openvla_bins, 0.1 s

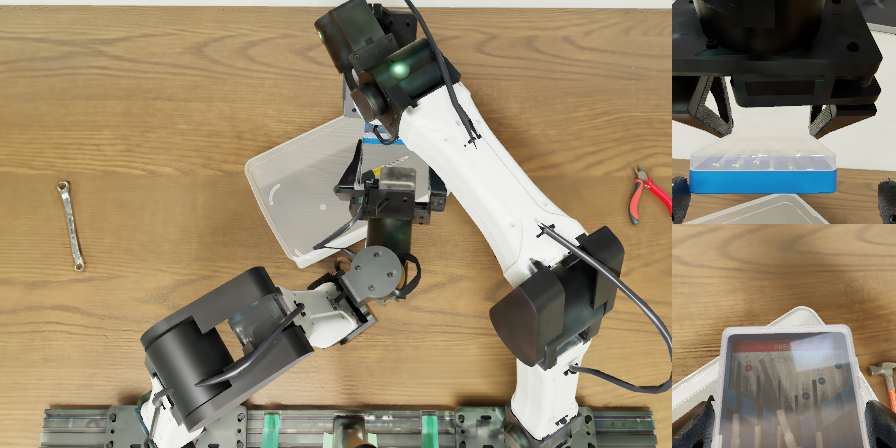R 77 -182 767, 16 -26 95, 99 7 -15, 69. L 78 -96 741, 10 -98 17, 99 7 -13, 90. Camera 903, 0 -31 -95

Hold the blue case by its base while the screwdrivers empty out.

128 128 129 128 128 128 159 128 128 128 128 128 128 245
